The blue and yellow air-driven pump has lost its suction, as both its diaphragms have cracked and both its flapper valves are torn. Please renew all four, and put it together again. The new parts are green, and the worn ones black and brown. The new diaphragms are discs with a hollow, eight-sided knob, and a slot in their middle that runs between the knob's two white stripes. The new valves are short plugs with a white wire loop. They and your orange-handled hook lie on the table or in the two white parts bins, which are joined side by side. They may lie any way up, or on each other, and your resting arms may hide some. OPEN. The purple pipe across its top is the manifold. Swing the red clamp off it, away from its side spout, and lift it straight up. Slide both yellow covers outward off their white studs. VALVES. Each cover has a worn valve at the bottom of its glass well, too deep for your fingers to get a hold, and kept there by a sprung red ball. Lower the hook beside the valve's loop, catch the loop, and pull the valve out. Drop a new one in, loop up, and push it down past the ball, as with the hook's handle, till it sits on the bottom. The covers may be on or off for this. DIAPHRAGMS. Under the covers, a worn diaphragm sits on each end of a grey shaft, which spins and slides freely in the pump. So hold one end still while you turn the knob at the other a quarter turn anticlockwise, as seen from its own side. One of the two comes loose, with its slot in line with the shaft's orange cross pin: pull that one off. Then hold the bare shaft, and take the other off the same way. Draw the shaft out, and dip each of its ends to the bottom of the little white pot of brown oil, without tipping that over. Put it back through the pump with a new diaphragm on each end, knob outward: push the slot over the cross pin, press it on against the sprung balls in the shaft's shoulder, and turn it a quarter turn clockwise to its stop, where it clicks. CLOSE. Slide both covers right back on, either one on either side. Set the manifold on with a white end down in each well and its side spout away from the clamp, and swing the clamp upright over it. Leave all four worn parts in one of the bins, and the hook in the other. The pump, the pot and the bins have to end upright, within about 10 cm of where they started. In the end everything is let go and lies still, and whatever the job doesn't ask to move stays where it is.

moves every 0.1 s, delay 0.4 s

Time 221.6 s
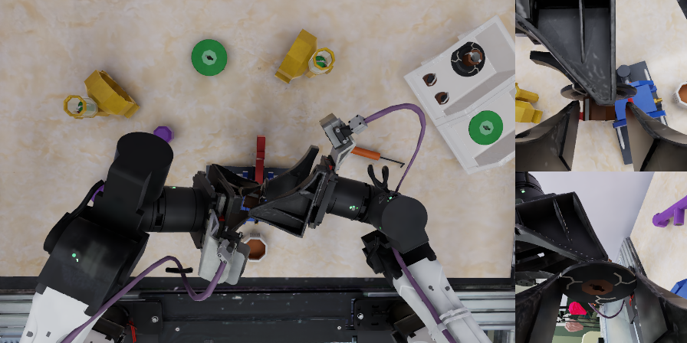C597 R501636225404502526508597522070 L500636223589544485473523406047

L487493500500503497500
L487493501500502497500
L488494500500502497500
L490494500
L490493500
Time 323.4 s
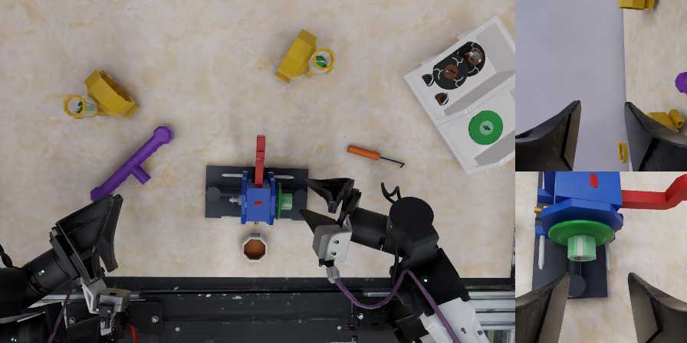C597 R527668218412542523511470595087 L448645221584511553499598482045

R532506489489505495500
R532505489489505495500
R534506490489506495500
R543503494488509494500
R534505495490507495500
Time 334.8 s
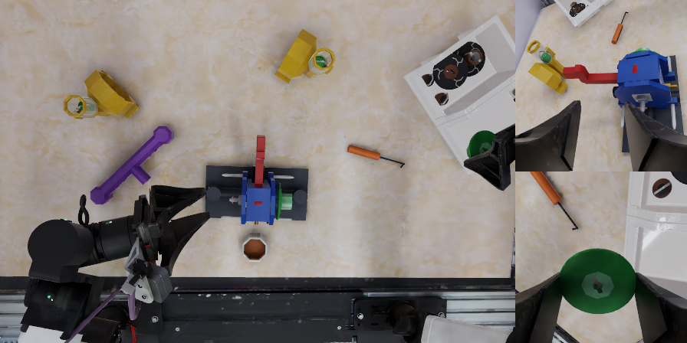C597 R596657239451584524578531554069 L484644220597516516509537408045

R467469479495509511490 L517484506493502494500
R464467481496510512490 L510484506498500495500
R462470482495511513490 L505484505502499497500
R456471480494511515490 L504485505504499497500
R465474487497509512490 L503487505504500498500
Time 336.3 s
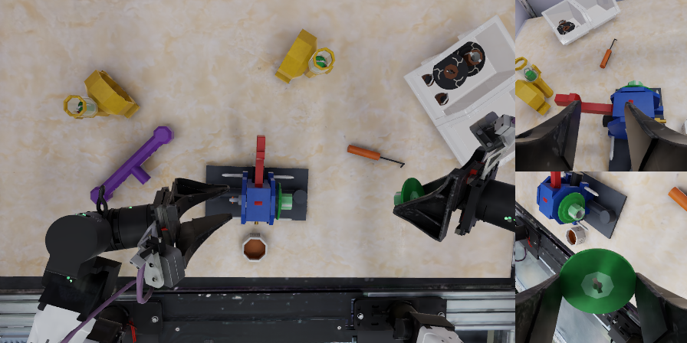C597 R558641223429567524571567523069 L492639221599510511509523403045

R455483509499512513490
R463481508501509511490
R465480512501511511490
R464481515501513512490
R456483513500513513490
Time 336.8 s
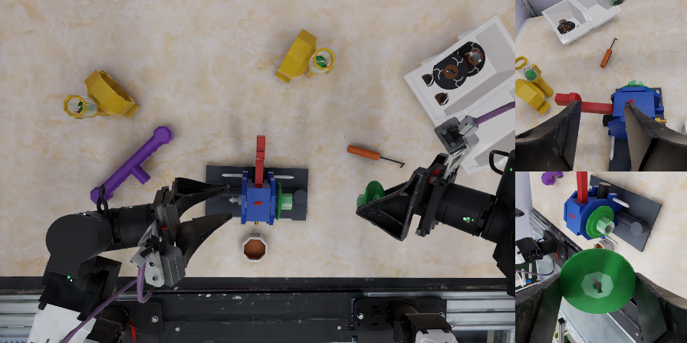C597 R542642222424560525564576512069 L492639222599510511509523403045

R465482512502511510490
R466479516503512510490
R465477519503514511490
R459479515502514512490
R466479514503512511490
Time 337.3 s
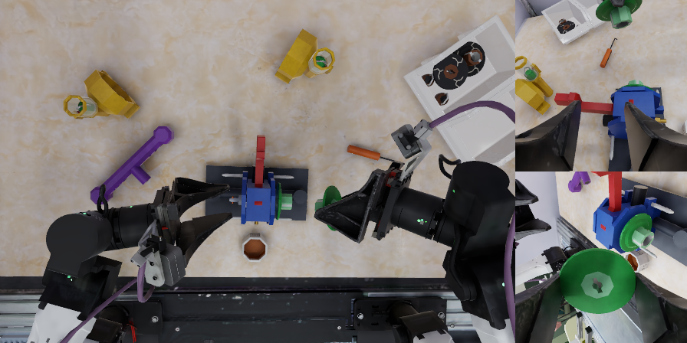C597 R527643220419553525556583502069 L492639222599510511509523403045

R472477517504513511490
R477475520505513510490
R477478518504512510490
R479479516504510509490
R482481516504510508490
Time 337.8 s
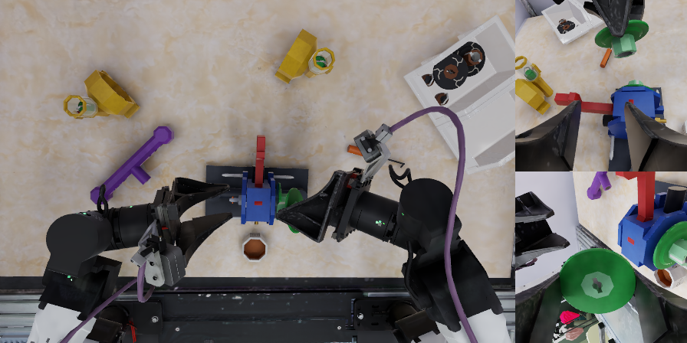C597 R514643220417548530548587493069 L492639222599510511509523403045

R486483516504509507490
R487485515504508506490
R488486515504507505490
R488487514503507505490
R488486513504507505490
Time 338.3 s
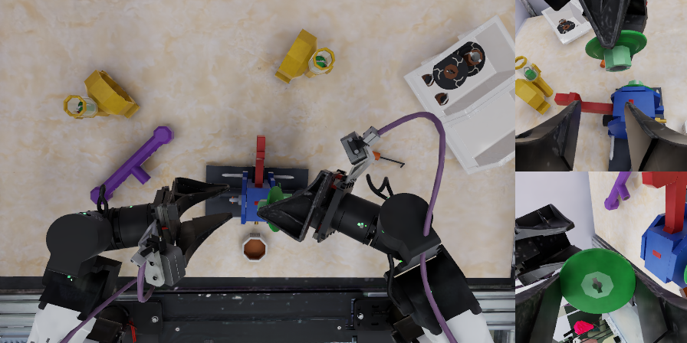C597 R507641221416543535542590490069 L492639222599510511509523403045

R491486513504507505490
R494486513504506505490
R497486514504506504490
R498486513505505503490
R498487512505505503490
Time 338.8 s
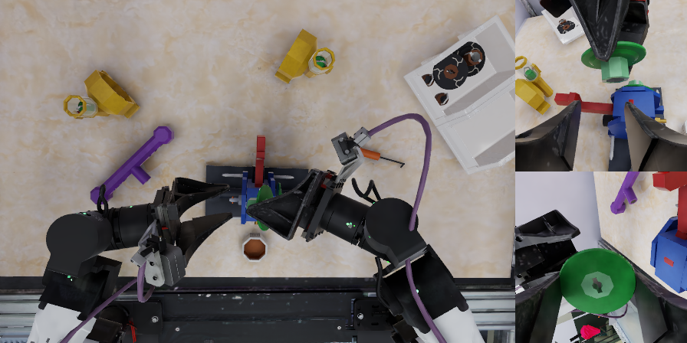C597 R503641221416541536539591487069 L492639222599510511509523403045

R498487512505505503490
R498487511505504503490
R498489508504502502490
R498492504502501502490
R498494502
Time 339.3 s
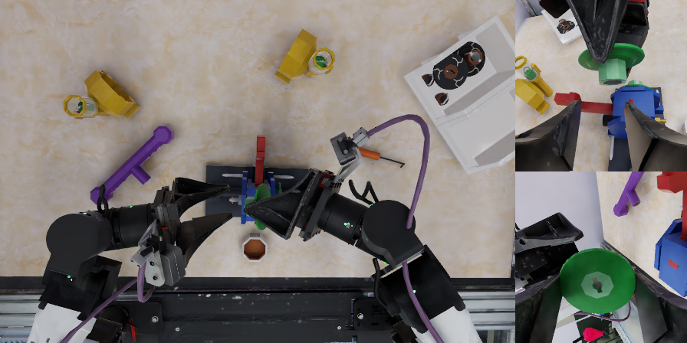C597 R503640223417540539538592487069 L492639222599510511509523403045

R499495501
R499496501
R499496500
R499497500
hold
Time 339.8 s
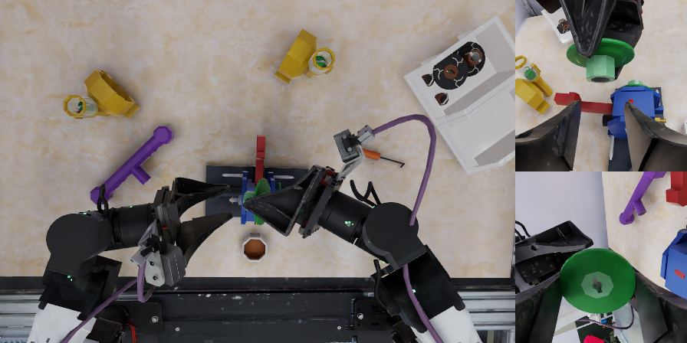C597 R503638224417537542536593488069 L492640222599510511509523403045

hold
hold
hold
L507498501501500499500
L513496503
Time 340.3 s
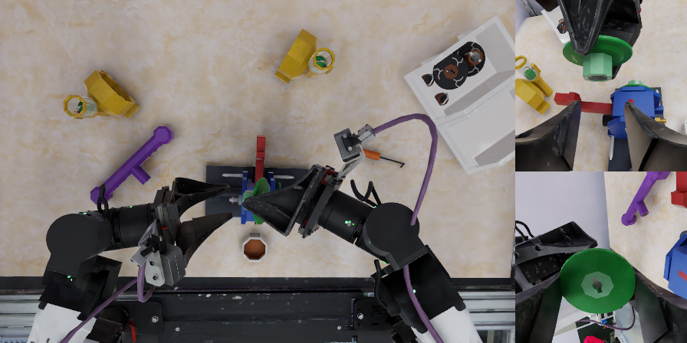C597 R502637225417537542535593489069 L492640221599510511509523403045

L518494504501500498500
L516492507502500498500
L513488509504499497500
L511486509505498498500
L510486507505498498500
L511487506504499498500
L510489506504499498500
L509490506503498498500
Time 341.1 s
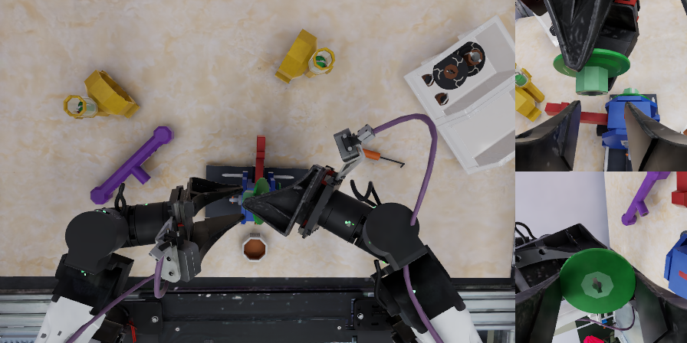C597 R502637225417537542535593489069 L497640221599510509507520402045

L507490506504498499500
L504490506504498499500
L502490506504499498500
L501492505504499499500
L501494505503499499500
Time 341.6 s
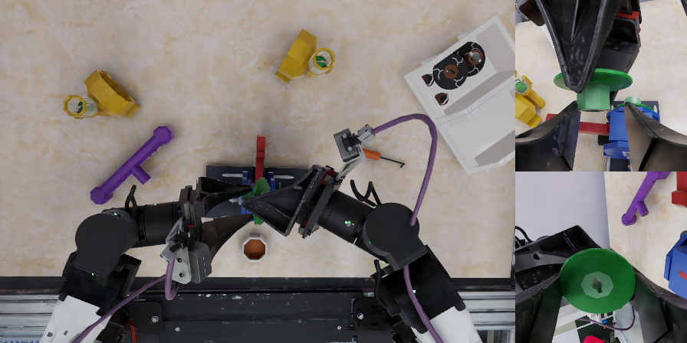C597 R502637225417537542535593489069 L500639221599510509507520402045

L501494505503499499500
L501494504503499499500
L501495503503499499500
L500496502
L500497501
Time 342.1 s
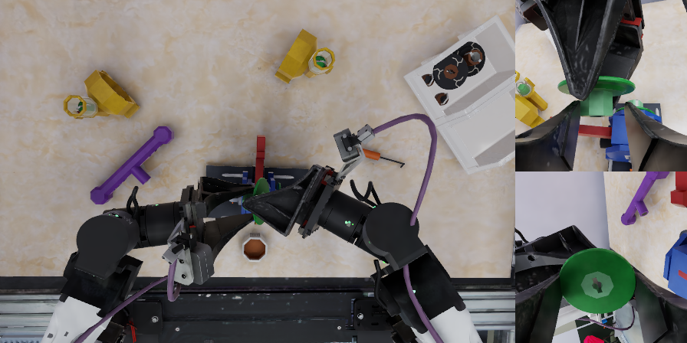C597 R503638225417537542535593489069 L501638222599509510508521403045

hold
hold
hold
hold
L500500500500500500460
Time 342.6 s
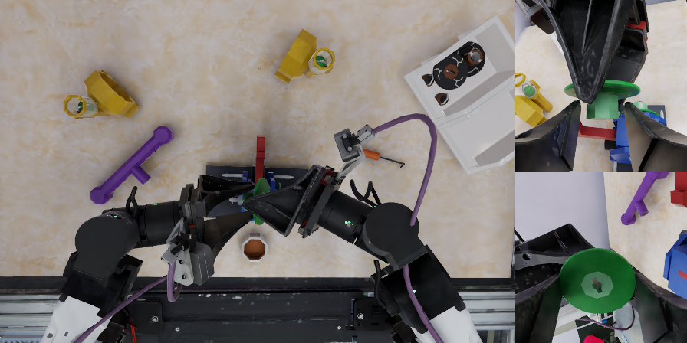C597 R503638225417537542535593489069 L501637223599508511509523403045

L500500500500501500460
L500500500500500500467
L500500501500500500473
L500500501500500500473
L500500501500500500473
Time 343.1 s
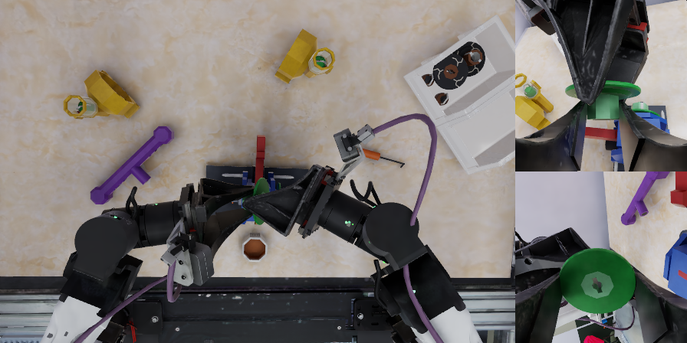C597 R503637225417537542535593488069 L501636222599508510508523403028

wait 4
R500500499500500500520
R500500499500500500520
R500500499500500500519
hold
hold
L500501498
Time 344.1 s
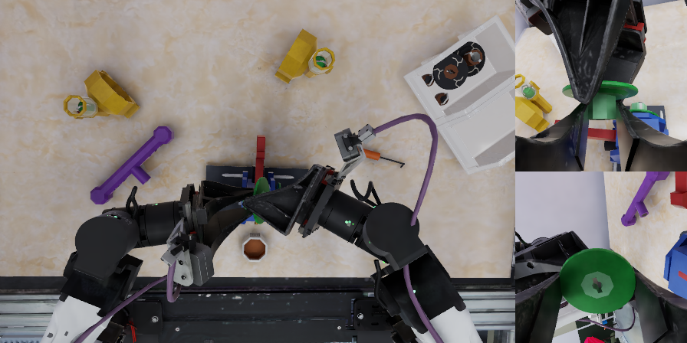C597 R503637225417537542535593488086 L501636223599508510508523403028

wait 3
R511496500
R519493500
R525491500
R522492501
R519495500
R516498499
R516498500
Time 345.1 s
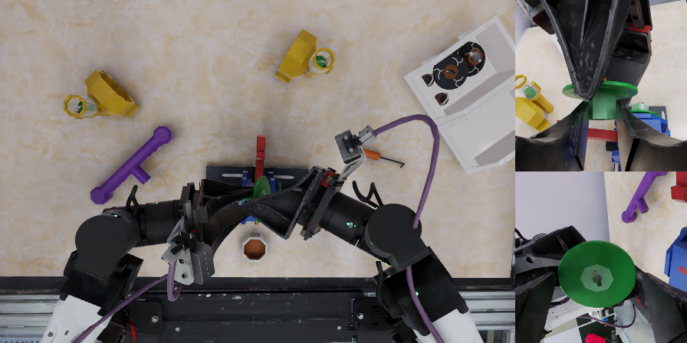C597 R505636224417537542535593488088 L501636223599508511508523403028

R517496501
R515495500
R513495500
R513495501
R512495501
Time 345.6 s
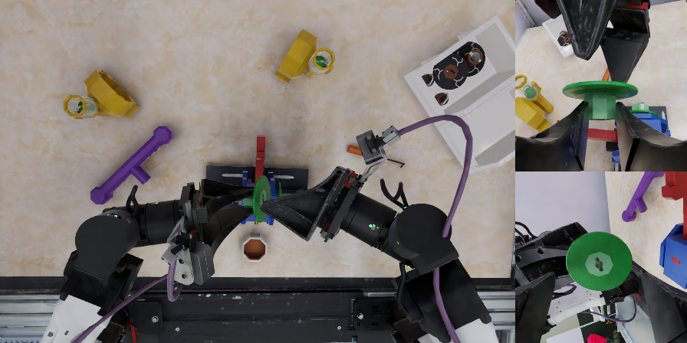C597 R510634224417537542535593487088 L501636223599508511508523403028

R510495501
R507495501
R505495502
R505495503
R505496503
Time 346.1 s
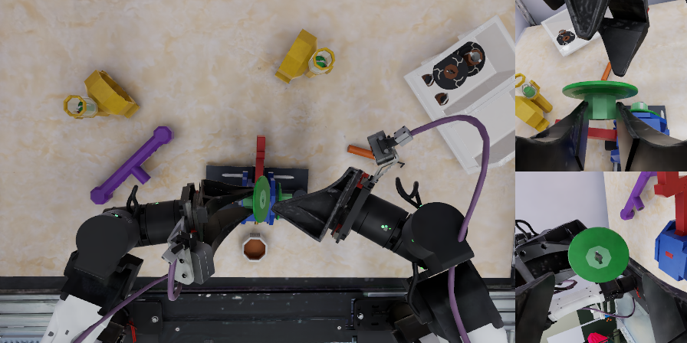C597 R514634224417537541535593486088 L501637223599508510508523403028

R505496503
R504497503
R502497501
R501498500
hold
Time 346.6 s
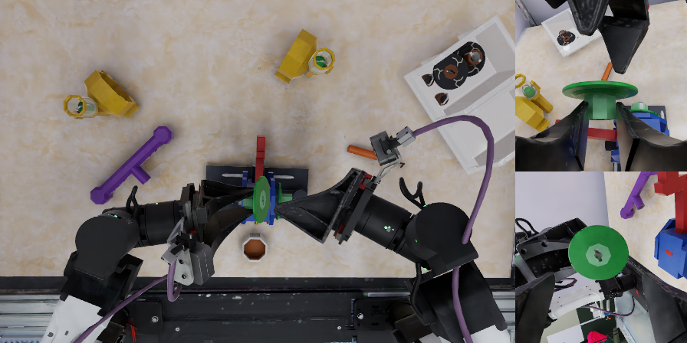C597 R514633224417537541535593487088 L501637223599508511508523403028

hold
hold
hold
R501505499505497498461 L486497495501500507490
R502508498510494496461 L472495491501500513490
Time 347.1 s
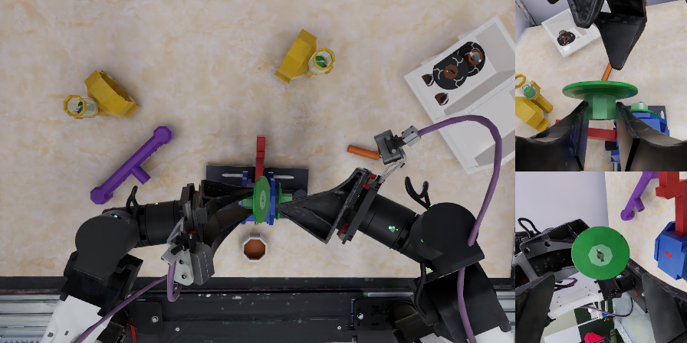C597 R515632224417536542535593489088 L501637223599508511508523403028

R503510498512493495472 L466493489501501515490
R503512497514492495500 L460490489501502517490
R503515497515491494500 L459497485498503519490
R503517496516491494500 L456504480495504521490
R504520495517489493500 L460521477494504520490
R504522494519489493500 L465534475494505518490
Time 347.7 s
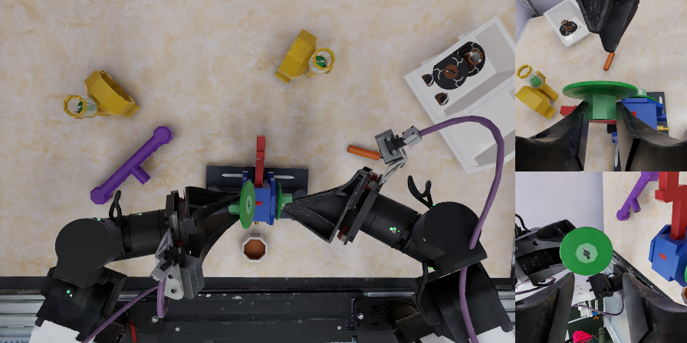C597 R516633224416535541538592499049 L493632221598517514508530405028

R503519495516490494500 L476537476493505513490
R503520495517490494500 L487542483494504509490
R503519495518489494500 L496546489495503506490
R503518496515491495500 L500542493495501504490
R504520495516490494500 L504539498
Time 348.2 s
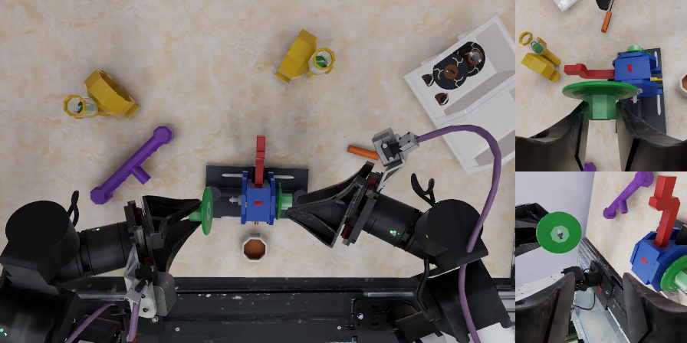C597 R517636223414534538544587522049 L480635218592538512500531405028

R504520495517489493500 L508536504
R503519495514491494500 L508531504
R503521495515490494500 L509534505
R504523494516489493500 L510536507
R503522494514491494500 L509531505
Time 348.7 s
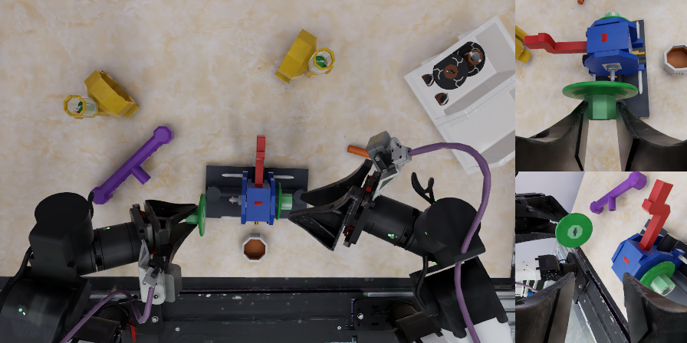C597 R519640222412532535546578543049 L478650214589544510497527404028

R504522494515490494500 L510536504
R504524494516489493500 L511535506
R503520494514491494500 L510530505
R504522494515490494500 L507520505
R504525492516489493500 L504505506
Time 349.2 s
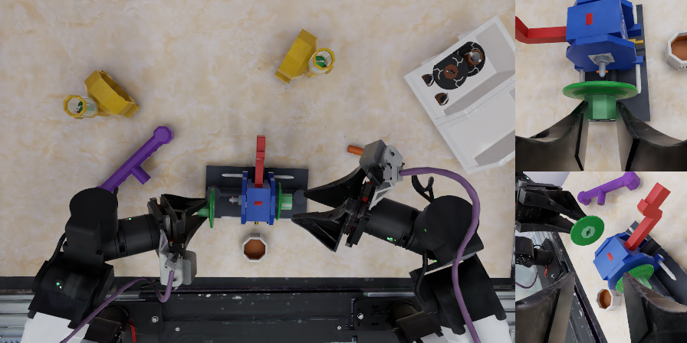C597 R520643221411532531545565562049 L481664214589544509497527404028

R505526492519487492500 L503499505
R506526491521486491500 L502501501
R506527491522486491500 L502502500
R507529489521485490500 L501503499497501499490
R506531488520485490500 L501503499497501500490
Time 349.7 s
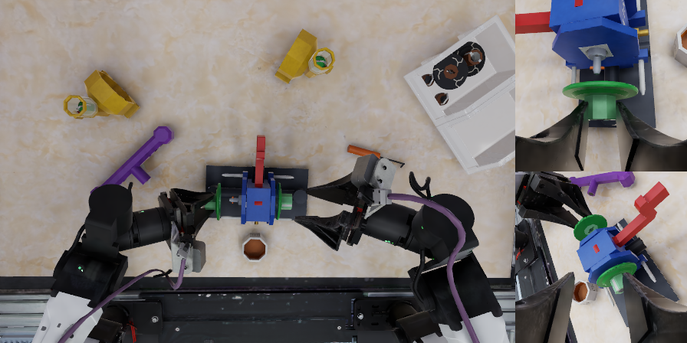C597 R521647220410533528541546579049 L483671216589543511497529404028

R505530489521485490500 L501502499
R504535488520485490500
R502538488520485490500 L501498499
R500540488518486491500 L501497499
R498539489516487492500 L501497499
